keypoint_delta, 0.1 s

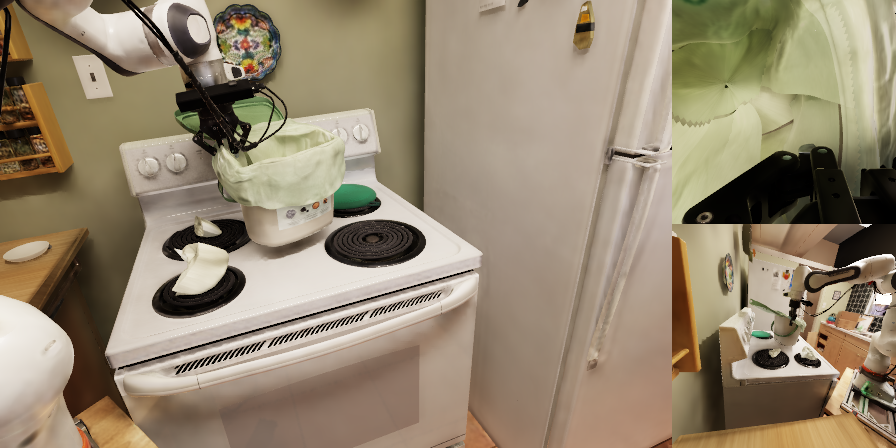R -254 217 828, 8 100 2, -96 9 -27, 8. Camera 438, -4 42 91, 100 9 0

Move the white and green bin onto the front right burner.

R500497505490502499506500502
